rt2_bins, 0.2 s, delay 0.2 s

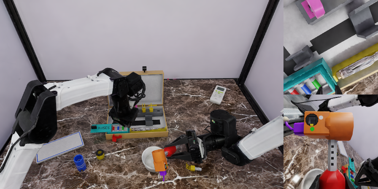R 183 -85 125, -17 98 -12, 71 20 68, 30. L 352 65 59, 10 -9 -99, -41 -91 4, 18. Camera -169 -1 663, 76 0 -65, 0 -100 -1

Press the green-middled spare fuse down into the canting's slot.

0 126 133 127 130 117 133 208 128 130 127 130 129 143 209
